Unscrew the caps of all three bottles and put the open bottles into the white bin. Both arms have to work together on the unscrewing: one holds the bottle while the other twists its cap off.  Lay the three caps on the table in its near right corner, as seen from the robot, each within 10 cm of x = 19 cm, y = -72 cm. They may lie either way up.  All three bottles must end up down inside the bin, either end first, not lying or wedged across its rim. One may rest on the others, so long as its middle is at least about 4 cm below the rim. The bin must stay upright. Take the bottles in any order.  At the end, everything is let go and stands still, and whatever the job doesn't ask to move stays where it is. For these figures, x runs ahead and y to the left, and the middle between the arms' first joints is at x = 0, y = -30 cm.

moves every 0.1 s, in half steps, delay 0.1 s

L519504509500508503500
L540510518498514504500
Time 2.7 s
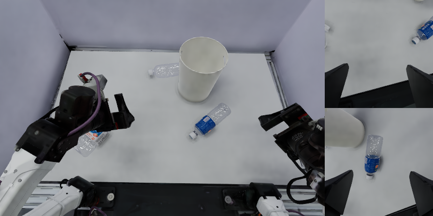C562 R586634305517558580573548450094 L466643316533569564592462493093

L566518523496524508500
L584520531497528507500
L592512535502532506500
L594500538510532503500
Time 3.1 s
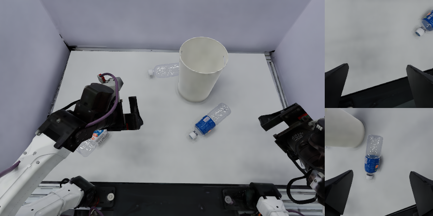C562 R586634305517558580573548450094 L474651316534578552594467487093

L599484537516532498500
L600486536516534498500
L600494536514534499500
L600498536516534501500
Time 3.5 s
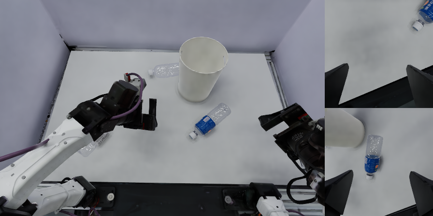C562 R586634305517558580573548450094 L486657319538581545592471474093

L602498535517534500500
L606498534518534497500
L606498534518534497500
L606500534518534497500
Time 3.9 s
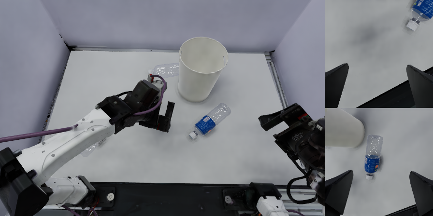C562 R586634305517558580573548450094 L499663321540583539588476460093

L608500533519534496500
L608502530521532495500
L609502527521532495500
L610502529523532494500
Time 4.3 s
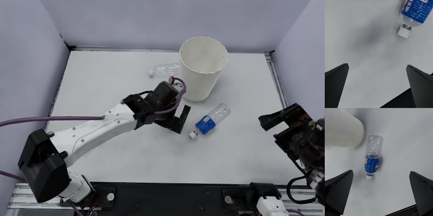C562 R586634305517558580573548450094 L512669323543583536582480447093

L610502532524530492500
L608504533524528492500
L606504530524528492500
L602502528523526491500
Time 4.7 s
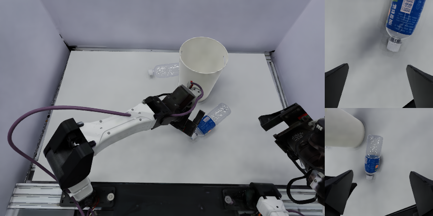C562 R586634305517558580573548450094 L525676325546582533574485435093

L589496524523522491500
L576490524522518489500
L566484523520516490500
L560482521517514490500
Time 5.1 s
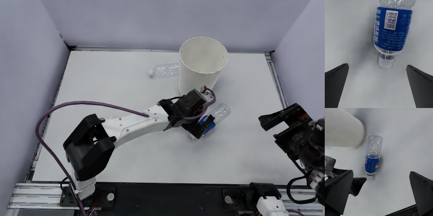C562 R586634305517558580573548450094 L534681326549581532568488427093

L555480517516512491500
L548482515515510489500
L545482512513508491500
L544482513513508491500
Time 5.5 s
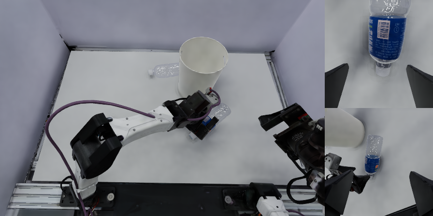C562 R586634305517558580573548450094 L538683326551580532564490424093

L544484513513508491500
L544482513511508492500
L539476513511506492500
L536472516511506492500
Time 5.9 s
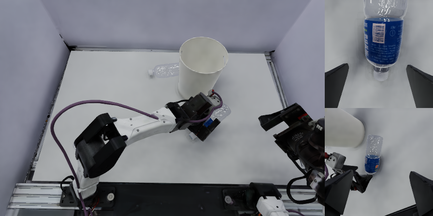C562 R586634305517558580573548450094 L540685326551580532563491423093

L531470515511504492500
L528472514511504492500
L527474513509504491500
L528474512509504491500
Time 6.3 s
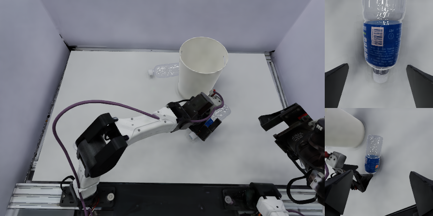C562 R586634305517558580573548450094 L541684326552579532562491422093

L525476511509502491500
L517484507505502494500
L507492503
L501500502
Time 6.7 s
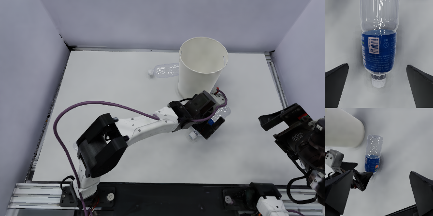C562 R586634305517558580573548450094 L544681328555576534560492421093

hold
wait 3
L517522510
L536544519
L535542517
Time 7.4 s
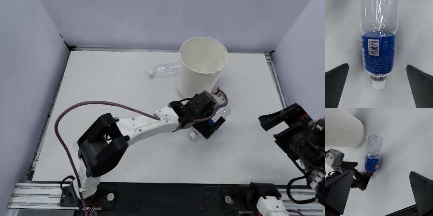C562 R586634305517558580573548450094 L546682329556576534560492421093

L536554519
L540552521
L546538523
L539536519
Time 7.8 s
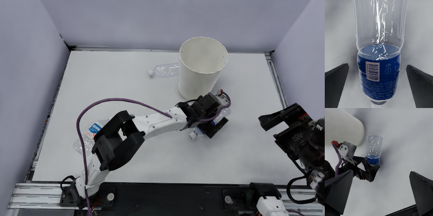C562 R586634305517558580573548450094 L552692332555577534560492421093

L527532510
L519514506
L515500504
L503502498
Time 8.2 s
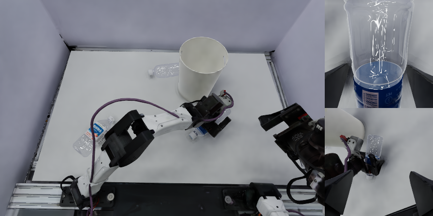C562 R586634305517558580573548450094 L556696335555576534560492421093

hold
hold
hold
L500500497500500500460
L500500497500500500460
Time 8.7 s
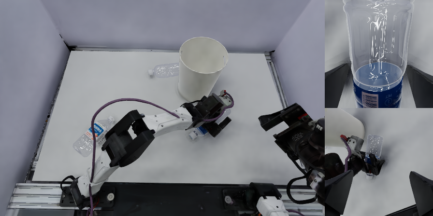C562 R586634305517558580573548450094 L556696335555576534560492421087

L500500497500500500460
L499500498500500500460
L499500498500500500460
L499500498500500500460
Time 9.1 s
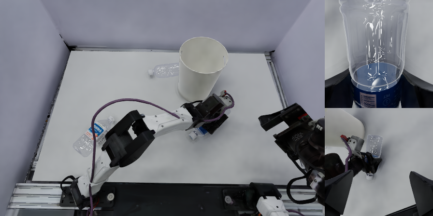C562 R586634305517558580573548450094 L557696334555576534560492420056

L499500498500500500460
L497500500
L497502500
L497478500
L497456500
L486432488490490500490
L475406476479480498490
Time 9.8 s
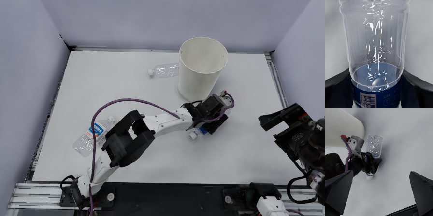C562 R586634305517558580573548450094 L557696334555576534560492420056

L476408478479480495490
L472404471476472490490
L467410467472466488490
L457424462466460490490
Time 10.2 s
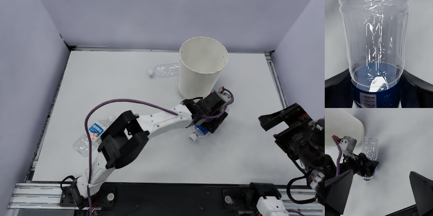C562 R586634305517558580573548450094 L554689331552579532568485428056

L449438458460458492490
L443452455455456496490
L440462455452456495490
L441466459450456496490
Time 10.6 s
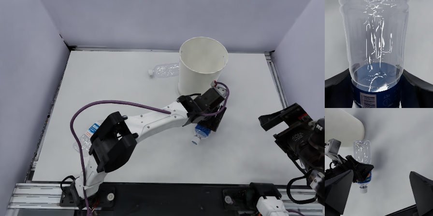C562 R586634305517558580573548450094 L550680327551581530578472445056

L440462465451456494490
L441458473451456494490
L444456474451456494490
L447458474451456494490
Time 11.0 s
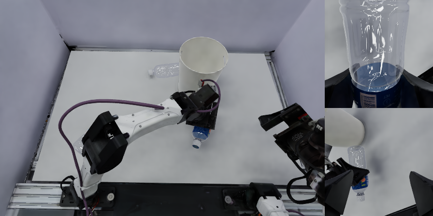C562 R586634305517558580573548450094 L545677323548584525586460468056

L450460475451456494490
R488500504499500508460 L452464478448456493490
R475500510498500514460 L451466481448458493490
R453502517494504529469 L455470486446458494490
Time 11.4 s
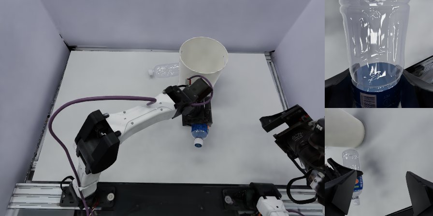C562 R585634305516558580572548450069 L541672323547586518588453494056

R434502521491506539495 L459470488448458496490
R428498520488512545500 L465470493448460496490
R430490519488516548500 L473466500448460493490
R431482518489520550500 L483462515449460490490
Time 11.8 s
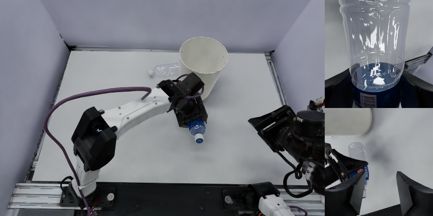C562 R576638307504566575567554449051 L537672323546588510586453519056

R426480517488520551500 L491468529449460490490
R416478514485518548500 L495478534449462490490
R408474513483516545500 L494490532448464493490
R421472510487514537500 L490494520452472495490
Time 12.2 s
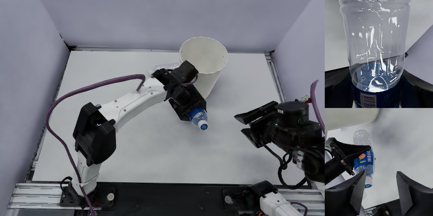C562 R564638310494572569551562440051 L537666329550586505577453542056

R428472510490516530500 L489490508460478497490
R440472509493518525500 L489486498468484496490
R444466508497518520500 L489486491473488497490
R457466512499518516500 L489488491476490498490
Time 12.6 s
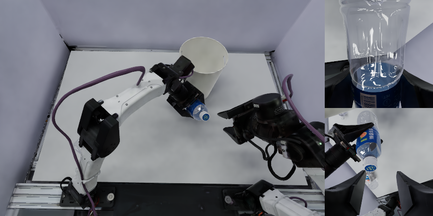C562 R550638311484578561541561433051 L537666334552585499570458558056

R471472514500518510500 L488488494479492498490
R481476511501516509500 L488490497482494499490
R486478508502514506500 L489490495484496499490
R487478507502512506500 L489494495484498499490
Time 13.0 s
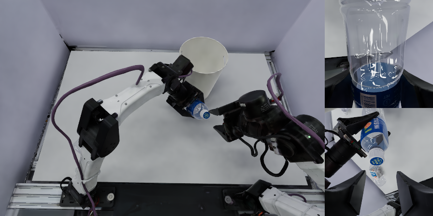C562 R542637312482578559534562429051 L536665334553585497567460563056

R487476507504512505500 L490496493486498501490
R489478505502510503500 L490498493486498501490
R491480504502510503500 L490498493488498501490
R494480505502510503500 L491500494491498501490
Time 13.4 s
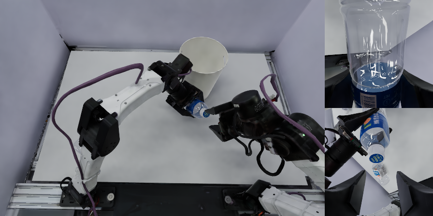C562 R539636313481579559530562427051 L536664333553584495566462565056

R499480506504508502500 L496500495
R504480505504506502500
R506480505506506501500
R508480504504506499500
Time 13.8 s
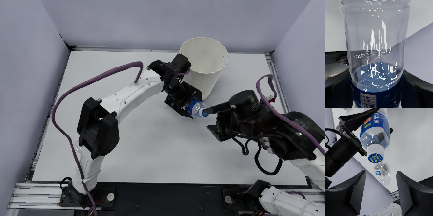C562 R538636313481579558528561426051 L535664333553584492566465566056

R508480504504504499500
R508480504504504499500
R505484504504504499500
R506492501
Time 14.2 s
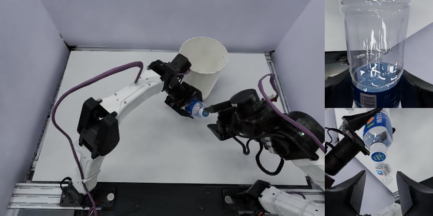C562 R538634313481578560527562427051 L535664333553584492566465567056

R504498499
hold
hold
hold
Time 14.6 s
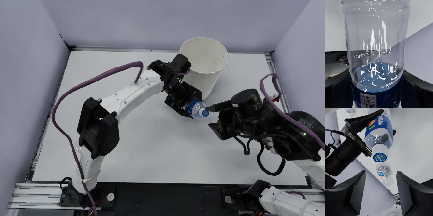C562 R539634313483578560527563427051 L535664333553584492566465567056

hold
R494512512501498502500
R492520520
R490528527502498503500
R487536527502496503500
R489540525
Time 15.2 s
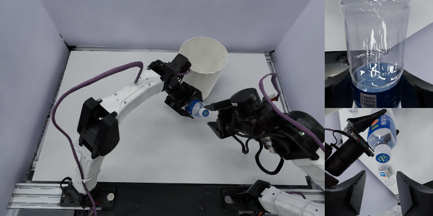C562 R538634315483577562525564427051 L535664333553584492566465567056

R489530518501494502500
R487526517500492503500
R488528514500492503500
R489532515498494501500
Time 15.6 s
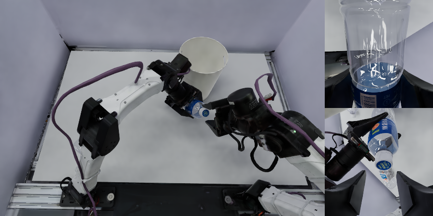C562 R537636317482576563525565428051 L535664333553584492566465566056

R489536513497494500500
R489532513497494500500
R491528509497494500500
R495524506497494500500
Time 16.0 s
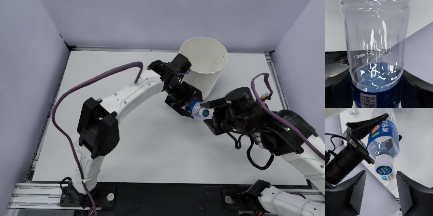C562 R536639319482576563525565428051 L535664333553584492566464566056

R495522504497494500500
R497522502497494500500
R496522501497494500500
R496522501497494500500
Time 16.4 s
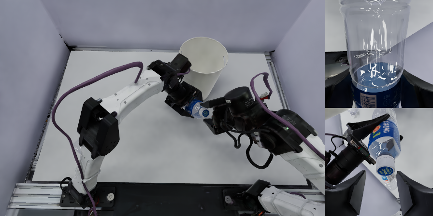C562 R536639320482576563525565428051 L535664333553584492566464566056

R497520500497494500500
R497510500
hold
hold
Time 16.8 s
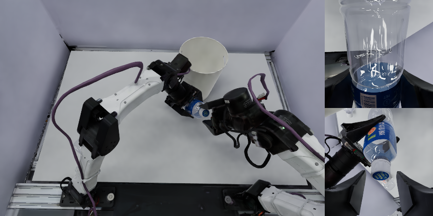C562 R536641320481577561526564428051 L535664333553584492566464566056

hold
hold
hold
R503500500500502500460
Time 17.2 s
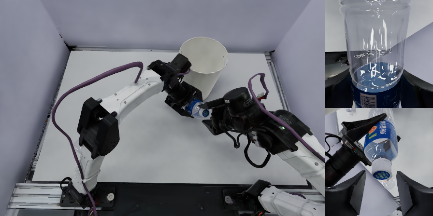C562 R536641320480576561527564428051 L535664333553584492566464566056

R503500500500502500460
R503500500500502500461
R503500500500502500473
R503500500500502500473
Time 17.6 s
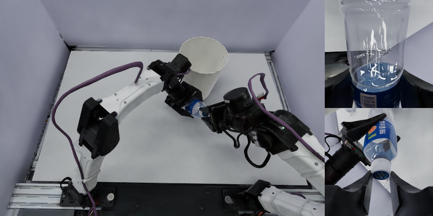C562 R536641320480576561527564428029 L535664333553584493566465566056

R503500500500502500473
R501500502510466470490
R501500502521430440490
R501498502528396413490
R500494500532378398490
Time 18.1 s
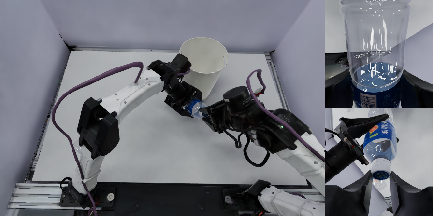C562 R536642320480576562538564433029 L535664333553585493566465566056

R502494499535370391490 L502496496
R503492498538366389490 L503496493
R505492496539364387490 L503496493
R503492498539364387490 L503496493
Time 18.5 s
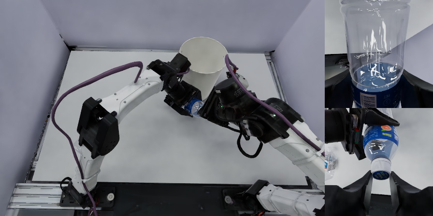C562 R535642320480577561593534487029 L534665334552585494565464567056

R503492498538364386490 L501496494
R502492499537364387490 L501496494
R501494502535364385490 L503494493
R501496502535364385490 L504494495
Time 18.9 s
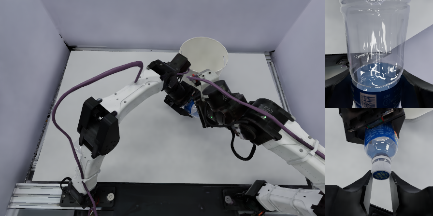C562 R536642320480575563586482549029 L534665334552585494566465566056

R502490496525400415490 L504494495
R503484490514438445490 L502494496
R506472478506468471490 L500496497
R511458467504484485490
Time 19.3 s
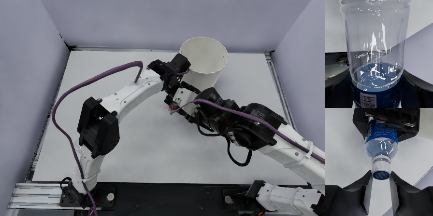C562 R536641319480576562545451575029 L535665334553584492566465566056

R509460469501490492490
R507466475502494496490 L495500506
R504474485 L494500509
R503474490 L493502507
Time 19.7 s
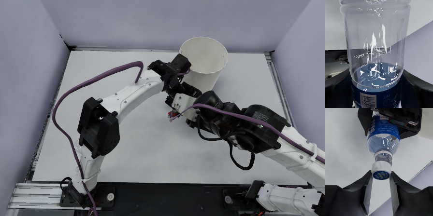C562 R537639316482577561536448577029 L535664332554584491566465567056

R500474493 L495502506
R500474493 L495502506
R499474496 L496502505
R500480497 L496500505
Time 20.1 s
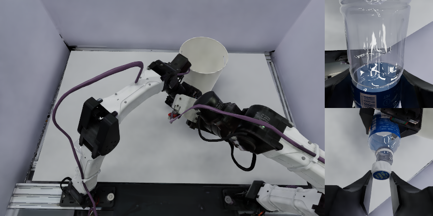C562 R537638315481577561536448577029 L535664333554584491566465567056

R503488500
hold
hold
hold
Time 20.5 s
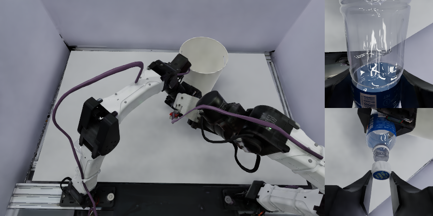C562 R538635315481576562536447577029 L535665333553585492566465567056

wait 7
R520508503496500498490
R542514504494502495490
R567518491492502496490
R586524475489502495490
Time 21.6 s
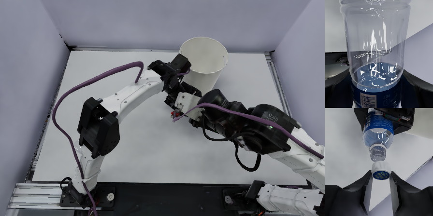C562 R540635317482576562536446576029 L535665333553585492566465567056

R594530459486498495490
R566528465486496495490
R561538461485496496490
R560546457484496495490
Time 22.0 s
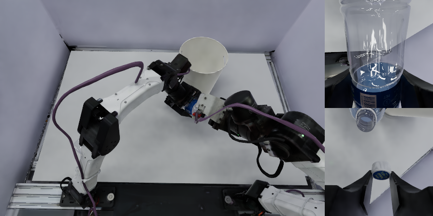C562 R553634314484576563539446575029 L535665333553585492566465567056

R574556449482498496490
R557542456485496496490
R554546458484498499490
R551558461482498499490
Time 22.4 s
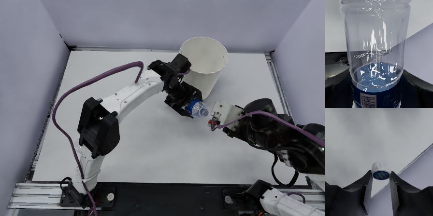C562 R564637308486577562540447575029 L535665333553585492566465567056

R565574457478502496490
R547562463480500497490
R543562471480500497490
R541572478476502498490
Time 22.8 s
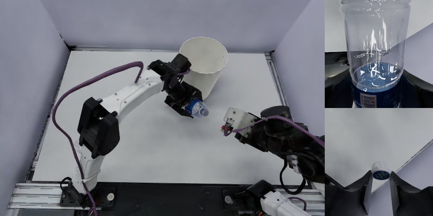C562 R574643304490580559543450575029 L535664333553585492566465567056

R555586480473508497490
R538570485477504499490
R533568488477500502490
R534570493475500503490
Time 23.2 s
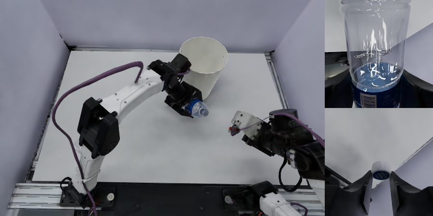C562 R583651302497585553548454575029 L535664333553585492566465567056

R547584493470506502490
R531568495477502502490
R528568497475498506490
R534570495474498509490
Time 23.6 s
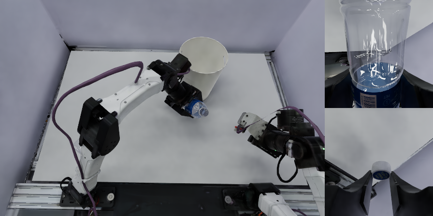C562 R592658300503590544552461576029 L535664333553585492566465567056

R550580491471504511490
R535566490477500512490
R530564490479496515490
R533564491481496519490
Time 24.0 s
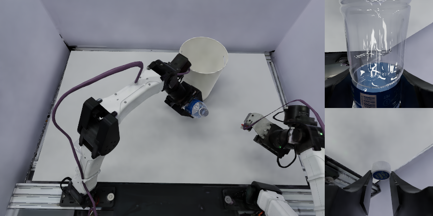C562 R601667300504595530557473578029 L535664333553585492566465567056

R545576487476500522490
R531566488481498519490
R526566491487496519490
R527568490492498520490
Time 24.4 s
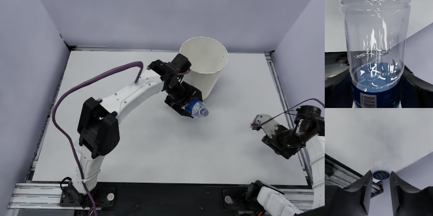C562 R610674298501598521561483577029 L535664333553585492566465567056

R539578486493502525490
R527568486494502522490
R509574491497498520490
R496584495502496516490
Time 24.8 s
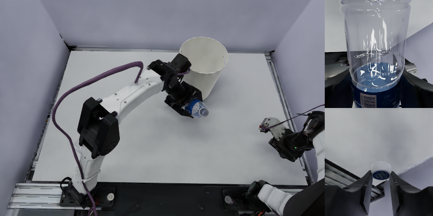C562 R619682297497599516565489575029 L535664333553585492566465567056

R493596490501498519490
R490586490500500517490
R487564499505498514490
R481540504505498511490
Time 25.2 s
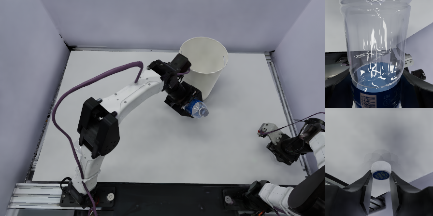C562 R621693296494599515565493576029 L535664333553585492566465567056

R477528499504498512490
R474522494501500514517
R470522490499500516517
R468522486499500516516
